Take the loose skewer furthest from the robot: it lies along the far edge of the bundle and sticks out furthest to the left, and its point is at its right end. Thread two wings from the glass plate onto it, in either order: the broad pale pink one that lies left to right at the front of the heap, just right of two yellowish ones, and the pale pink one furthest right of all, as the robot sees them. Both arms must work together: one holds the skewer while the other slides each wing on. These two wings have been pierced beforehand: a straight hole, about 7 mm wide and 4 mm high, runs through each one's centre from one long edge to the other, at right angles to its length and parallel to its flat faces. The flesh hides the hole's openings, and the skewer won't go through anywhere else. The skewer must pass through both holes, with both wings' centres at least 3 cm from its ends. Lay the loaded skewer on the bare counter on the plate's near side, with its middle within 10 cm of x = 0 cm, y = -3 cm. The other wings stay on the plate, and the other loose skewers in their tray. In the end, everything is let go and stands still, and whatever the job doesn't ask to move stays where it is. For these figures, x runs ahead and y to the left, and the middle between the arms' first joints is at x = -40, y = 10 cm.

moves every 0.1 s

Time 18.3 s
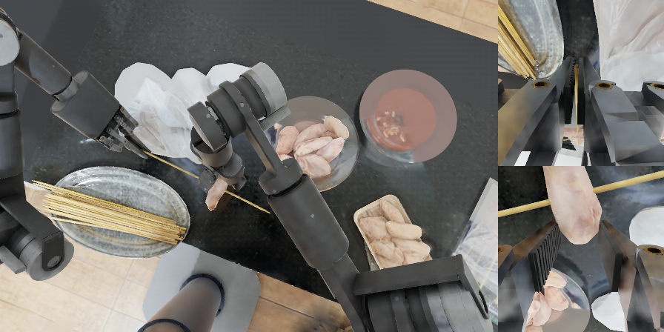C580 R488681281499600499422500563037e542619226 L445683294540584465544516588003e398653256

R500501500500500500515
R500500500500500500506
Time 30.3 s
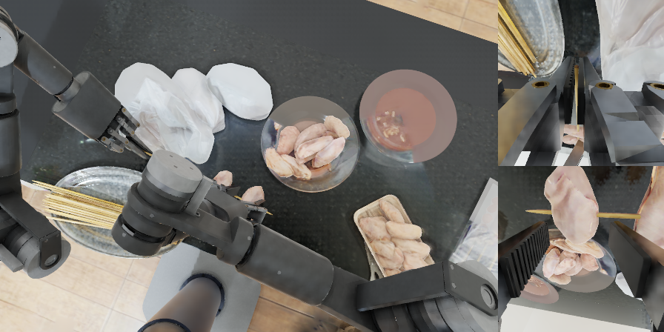C580 R501674268535592519416522550051e546614227 L445683293540584464544516588003e395654258

R524482490498501504500 L499502499
R543492487496502507500 L508500494501500499497
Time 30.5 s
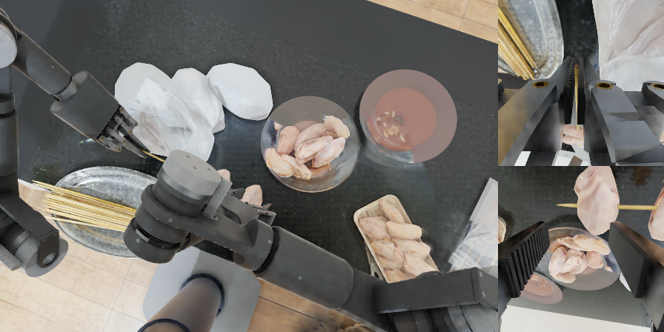C580 R506671266531593517415519550051e553614227 L445684293540585465544516589003e394655258

R557496487496503508500 L519501488502500498497e487510496
R560497487497503509500 L526504483502500498497e485512494
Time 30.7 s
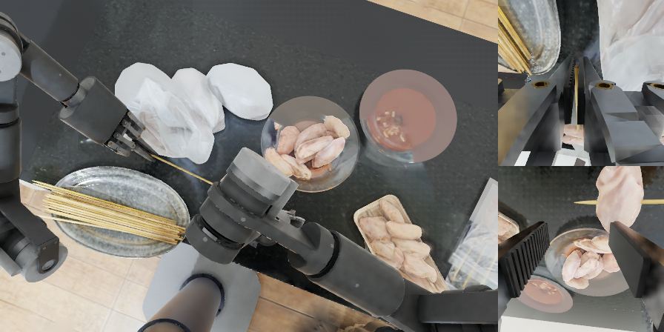C580 R518670263525596514415515550051e566615222 L450684291541585467544513589003e393657256

R563497486497504508500 L529509478503500499497
R564497486496504507500 L536510474503499498497
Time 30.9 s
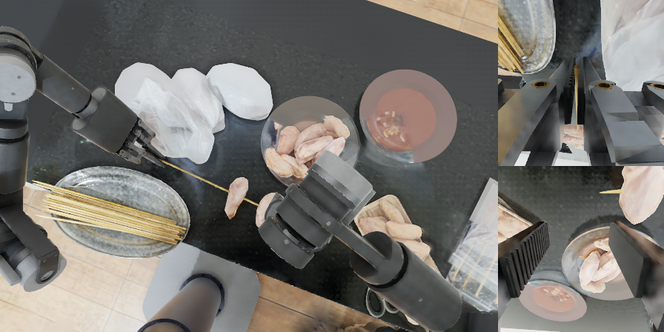C580 R530669259519598510415511551051e579616216 L456686288542586471542510590003e393659253

R564496485496504507500 L540510471502499498497e494512485
R565496485496505508500e560490459 L539510471502499498497e488512490
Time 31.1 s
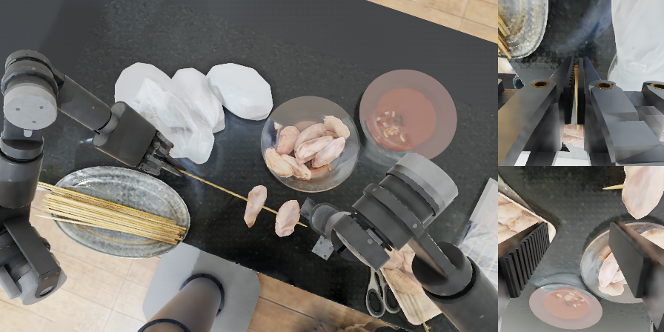C580 R542668256513599507415508552051e591615208 L465687283544586474541507591003e394661249

R565496485496505508500e556488456 L536512471503500499497
R567496485496505507500 L538512469502500499497
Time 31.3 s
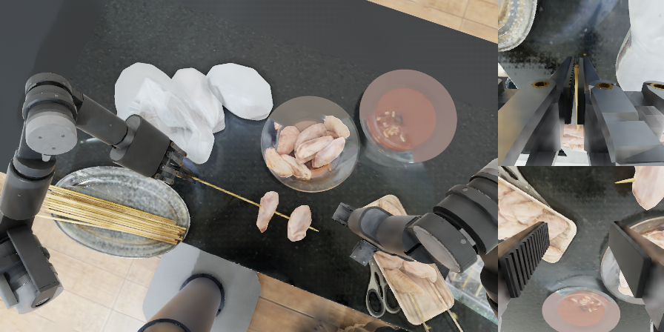C580 R555667253507600504416504554051e602613199 L472690280544587478540503592003e394662246

R557497487496504506500 L537512469501500498497e492508493
R549497487496504505500 L533514470501500498497e485508498
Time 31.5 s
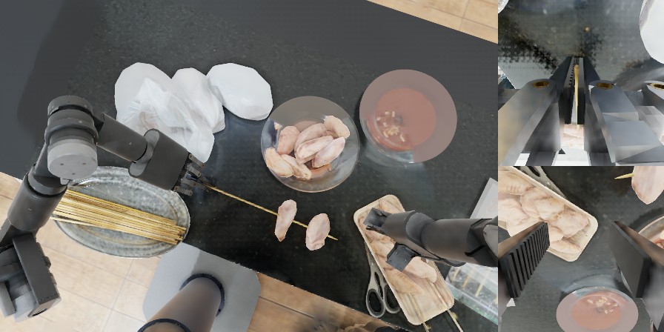C580 R565666250503600501416502555051e609611191 L481692275547586481539500592003e394663244

R534498491498503503500 L517522477501501502497
R521499495499503502500 L508526482500501504497
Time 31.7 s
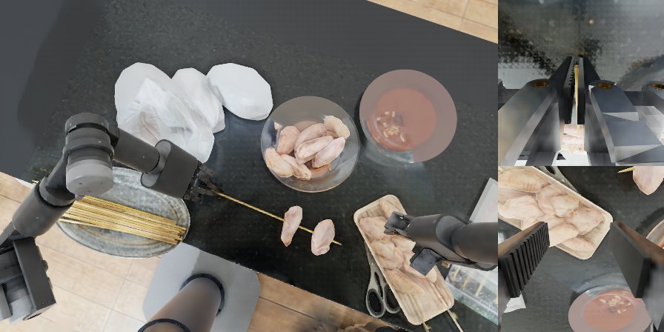C580 R572666248500600499418501557051e613610187 L483696273545588483539498592003e392664243

R509500497 L504524487499501503497e480503514
R503500499 L500522489498501502497e474502521
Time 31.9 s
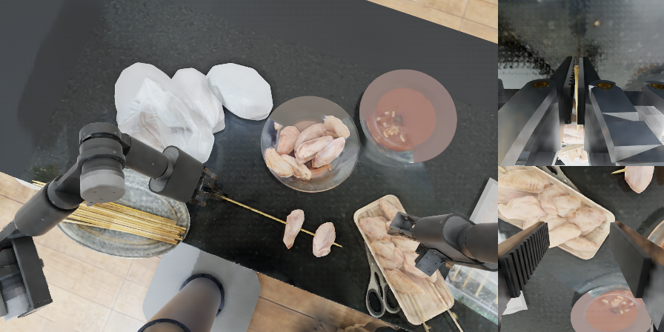C580 R573666248500600499418500557051e613610186 L484701272543588483539498592003e390665245

L494519493
Re503493499 L497513491
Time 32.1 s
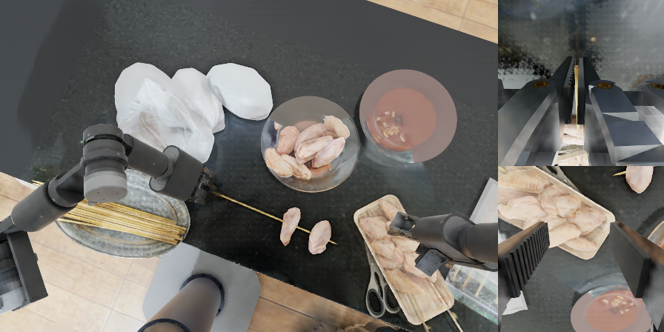C580 R572666248499600499418500557051e614610186 L484703273543589484539498592003e387665247

Re503493499 L499508489e486500512
L499504489e487499512
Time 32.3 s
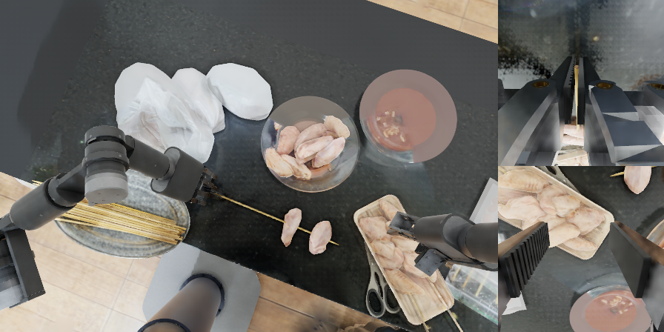C580 R573666248499600499418500557051e614609186 L484704273543589484539498592003e386665248

L497504491
L500503489
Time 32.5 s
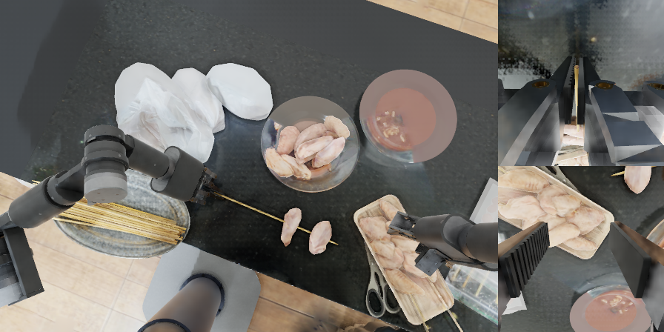C580 R573666248499600499418500557051e614609186 L484704273543589484539498592003e385665249

L499503488
L499503488
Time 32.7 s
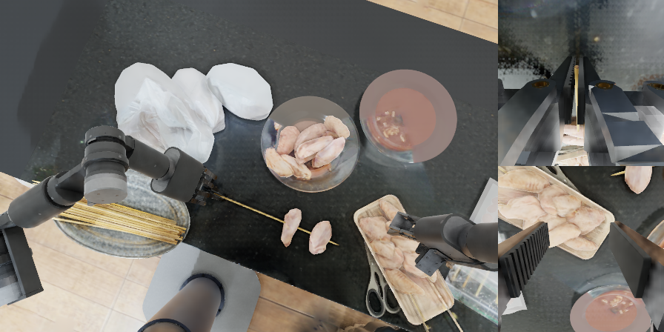C580 R573666248499600499418500557051e614608186 L484704272543589483539499592003e384665249

L500503493
L500501496
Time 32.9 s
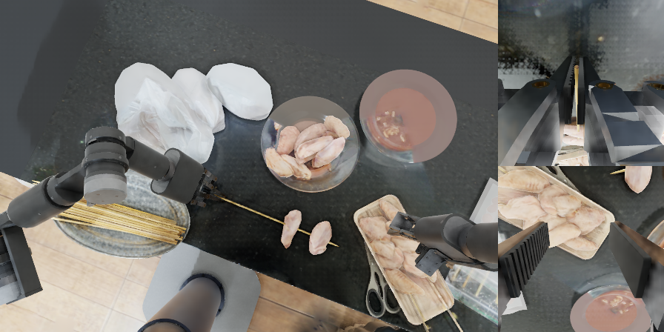C580 R573666248499600499418500557051e614608186 L484704271543589482539499592003e384665250

L500500497
hold
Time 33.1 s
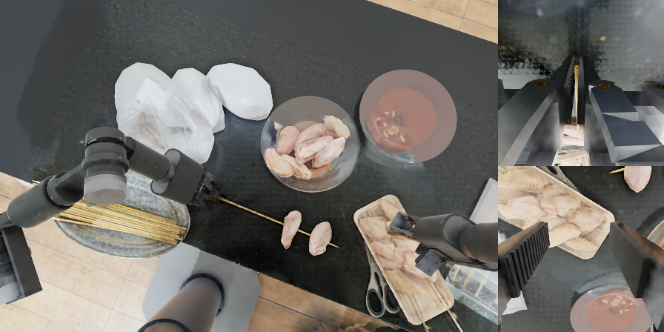C580 R573666248499600499418500557051e614608186 L484705271543589482539500592003e384665250

hold
hold
L500500500500500500519
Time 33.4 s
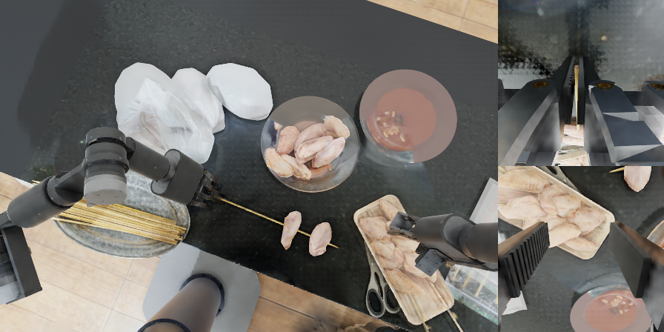C580 R573666248499600499418500557051e614608186 L484705271543589482539500592004e384665250

L500500500500500500519
L500501500500500501516
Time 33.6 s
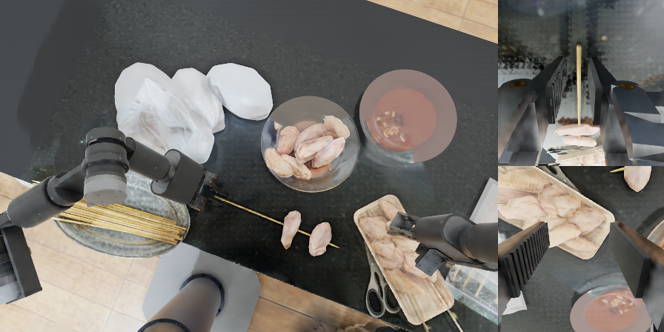C580 R573666248499600499418500557051e614608186 L484705271543589482539500592020e384665250

hold
hold
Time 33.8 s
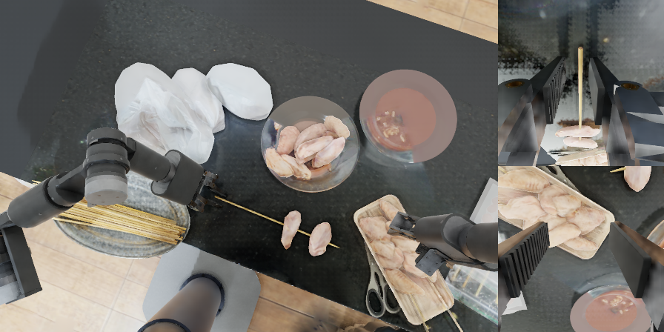C580 R573666248499600499418500557051e614608186 L484705270542589482539500592021e384665250

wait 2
L499493502
L498486503500499499500
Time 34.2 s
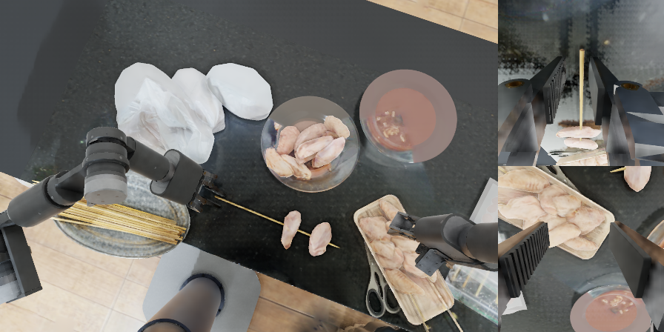C580 R573666248499600499418500557051e614608186 L483704271542589482539500592021e384664251

L496476504e496493515
L494469503e498490520
